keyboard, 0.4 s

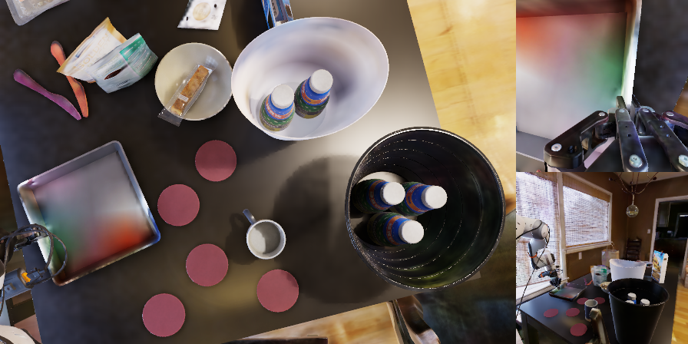R -420 1129 -46, 33 93 14, -86 36 -37, 6. Camera 1153, 3 100 8, 100 -3 0

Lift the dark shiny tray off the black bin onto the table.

> z24
